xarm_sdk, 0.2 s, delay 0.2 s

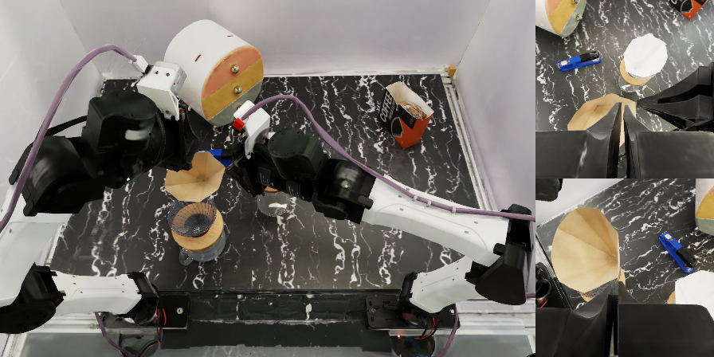R 194 82 327, 52 80 -30, 82 -57 -10, 0. L 192 131 417, 79 -40 -46, -37 -92 15, 0. Camera -210 -15 952, 52 4 -85, 1 -100 -4
right.set_servo_cartesian([193.5, 81.9, 326.9, -161.5, -71.9, 37.6])
right.set_gripper_position(0)
left.set_servo_cartesian([192.3, 131.1, 417.0, 161.8, -60.8, -5.9])
left.set_gripper_position(0)

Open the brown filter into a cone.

right.set_servo_cartesian([184.9, 106.3, 298.6, -136.0, -52.3, 6.0])
